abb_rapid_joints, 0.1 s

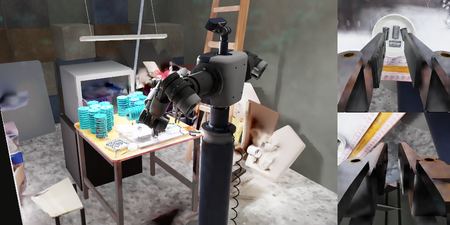R joints -65 82 80 -106 56 125 110, 354 -123 109, -20 50 -84, -93 -36 0, 12. L joints -128 -113 153 -71 -26 107 -55, 445 -8 35, 0 0 -100, -27 -96 0, 21. Camera -710 1447 860, 55 -76 -34, -81 -58 0
T_ROB_R: MoveAbsJ [-64.6,81.8,79.8,-106.2,56.3,125.0,109.9], vmax, fine, tool0;
T_ROB_R: g_MoveTo 11.7;
T_ROB_L: MoveAbsJ [-128.0,-112.7,152.9,-71.4,-25.7,106.7,-54.9], vmax, fine, tool0;
T_ROB_L: g_MoveTo 20.6;

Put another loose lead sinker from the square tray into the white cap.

T_ROB_R: g_MoveTo 13.1;
T_ROB_L: MoveAbsJ [-128.3,-112.8,152.6,-71.8,-25.9,107.5,-55.1], vmax, fine, tool0;
T_ROB_L: g_MoveTo 22.0;
